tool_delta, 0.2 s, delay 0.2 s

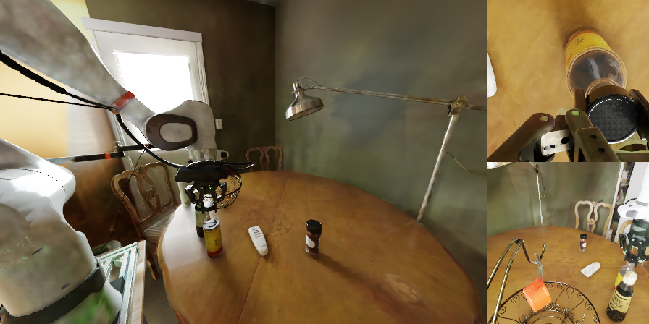R -135 280 414, -2 100 -1, -99 -2 -14, 39. Camera 466, -2 27 96, 100 6 0

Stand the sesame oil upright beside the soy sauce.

R501502497501499499461
